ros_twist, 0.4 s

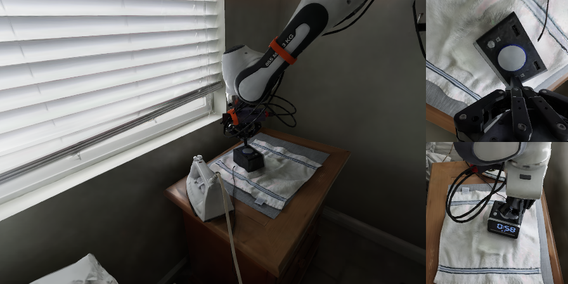R 695 -51 87, -3 -18 -98, 83 54 -12, 0. Camera 313 563 479, 59 -66 -47, -76 -65 -5

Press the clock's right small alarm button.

twist: {linear: {x: -0.007, y: -0.001, z: -0.031}, angular: {x: 0.00, y: 0.00, z: 0.00}}
gripper: {position: 0.000}
